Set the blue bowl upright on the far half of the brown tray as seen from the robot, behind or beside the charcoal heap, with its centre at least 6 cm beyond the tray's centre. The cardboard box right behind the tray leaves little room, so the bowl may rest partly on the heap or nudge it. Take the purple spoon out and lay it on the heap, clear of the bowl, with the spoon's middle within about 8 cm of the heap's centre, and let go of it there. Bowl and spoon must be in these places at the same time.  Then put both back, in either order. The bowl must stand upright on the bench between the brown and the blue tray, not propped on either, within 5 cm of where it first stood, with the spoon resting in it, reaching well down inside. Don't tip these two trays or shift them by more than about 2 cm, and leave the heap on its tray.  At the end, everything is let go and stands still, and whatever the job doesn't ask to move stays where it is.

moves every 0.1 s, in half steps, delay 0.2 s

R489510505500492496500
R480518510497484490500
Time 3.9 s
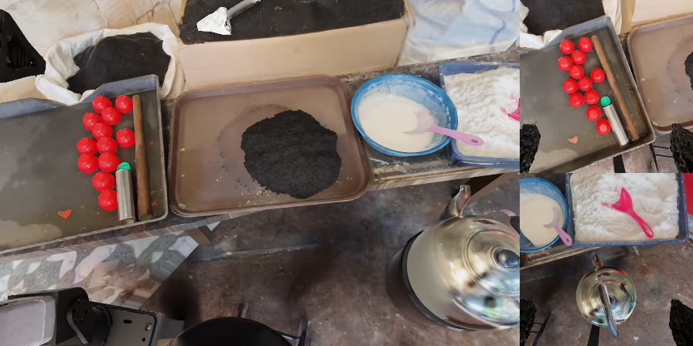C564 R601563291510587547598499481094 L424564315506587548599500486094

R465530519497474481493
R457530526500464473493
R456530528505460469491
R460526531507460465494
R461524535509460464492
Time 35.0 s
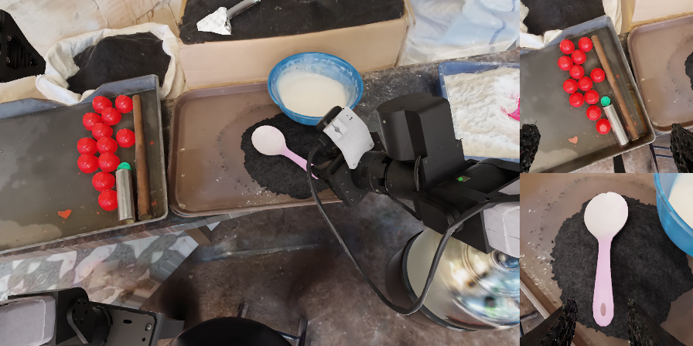C564 R519621310446568550569501573038 L424564315506587548599500487094

R486536512
R487534509
R488536503
R489540501
R491542500
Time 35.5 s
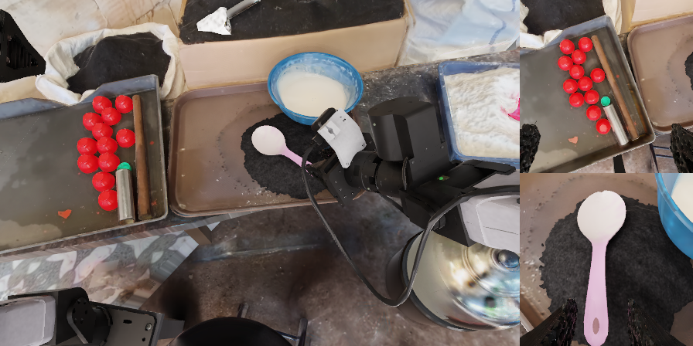C564 R518624313446566551569500573038 L424564315506587548599500487094

R492542497
R493540495
R494536492
R495534489
R495534489
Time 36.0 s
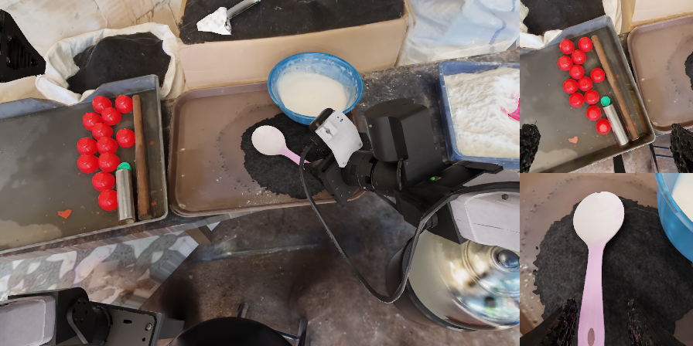C564 R517625314445565552569500572038 L424564315506587548599500487094

R497536488
R497532488
R497522490
R498506496
hold
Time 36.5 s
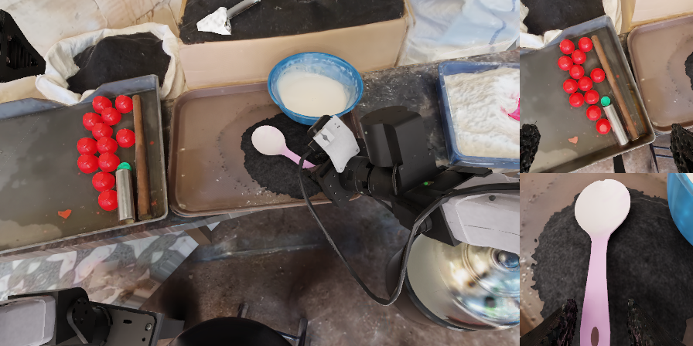C564 R517630313445567550568501573038 L424564315506587548599500487094

hold
hold
hold
R502502499500500500462
R502500499500500500462
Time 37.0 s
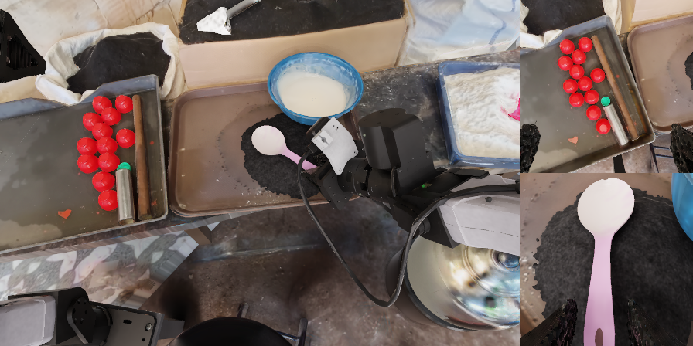C564 R517630313445566551568500573038 L424564315506587548599500487094

R500500500500500500482
R500500500500500500482
R500500500500500500482
R499476498
R499452498
R496414495
R494374496
R491366500
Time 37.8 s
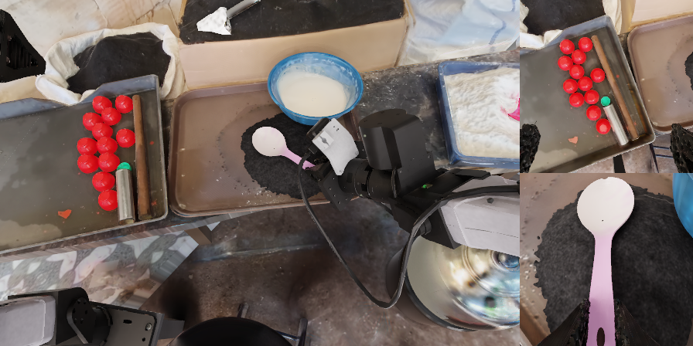C564 R517628312446568550568501573019 L424564315506587548599500487094

R495384498
R502438490
R505476487493500495490
R505486488494500496490
R502478495
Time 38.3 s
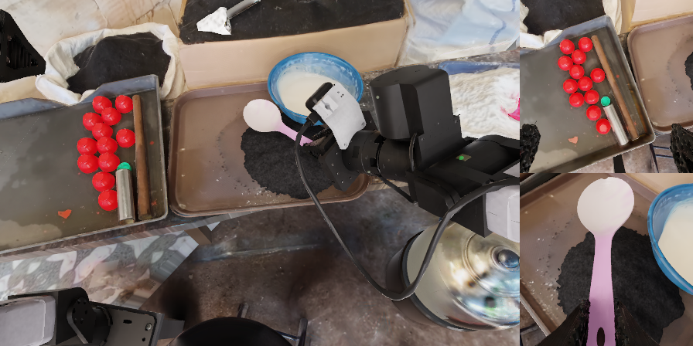C564 R515612313445566551568500573019 L424564315506587548599500487094

R499472498
R498468501
R497468504
R497472504
R498484501
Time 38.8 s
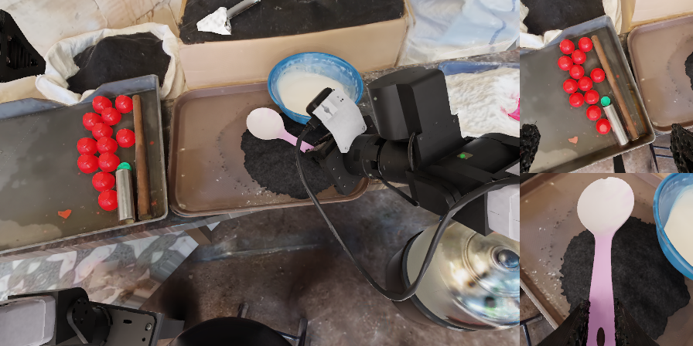C564 R516611312446568549568501573019 L424564315506587548599500487094

hold
hold
hold
hold
hold
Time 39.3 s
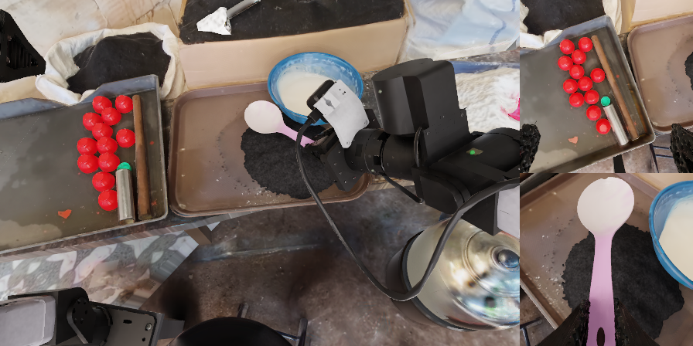C564 R516609312445567550568500574019 L424564315506587548599500487094

R518500518497500499490
R534498532495502498490
R554498551492502497490
R568506562488500495490
R567524554483496493490
R564534544479492493490
R562536541479490493490
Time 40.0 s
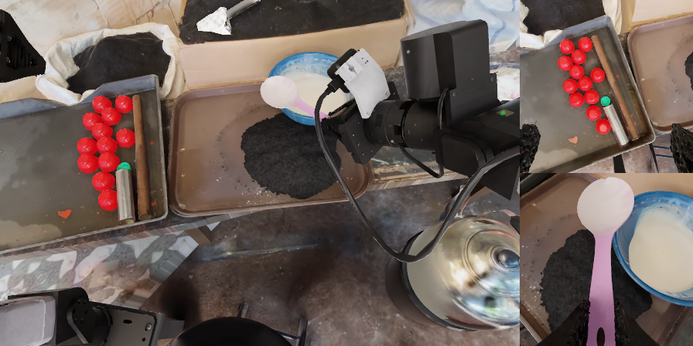C564 R525603323448567553572501569019 L424564315506587548599500487094

R561532539479490493490
R561534539476490492490
R554538534472490489490
R549544527472490489490
R535546507474490493490
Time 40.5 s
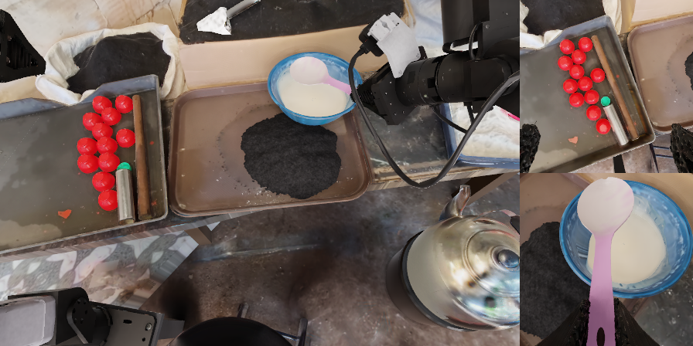C564 R537602335452573548573502569019 L424564315506587548599500487094

R525558497469490486490
R518564496462490481490
R516560497466492481490
R516566488466494476490
R515570477464494476490
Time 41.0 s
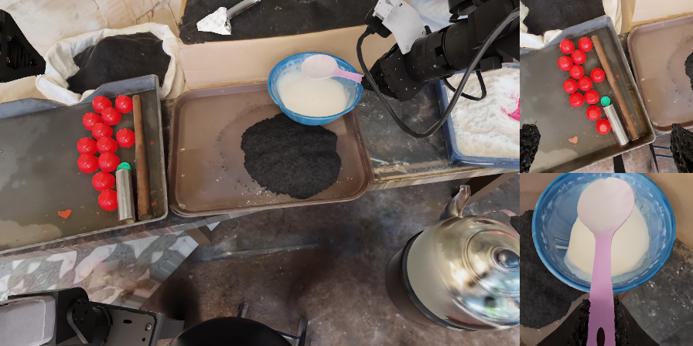C564 R541604341457581539571504570019 L424564315506587548599500487094

R511570481465494475490
R506564479471492481490
R505564473472492485490
R507562474475494485490
R506562481476494487490
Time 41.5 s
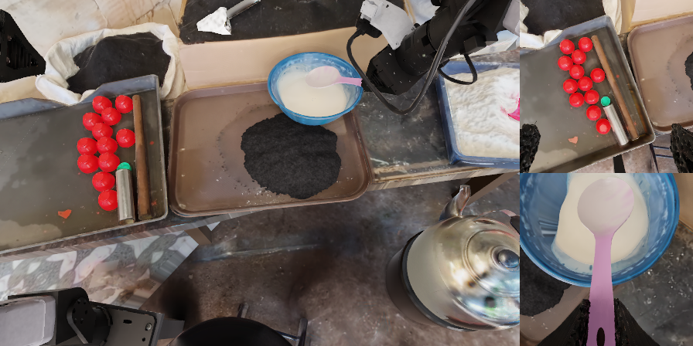C564 R542608341466589529571504570019 L424564315506587548599500487094

R505562482478494486490
R504556485480494490490
R505550482483494493490
R504544485484494495490
R504542485487494495490
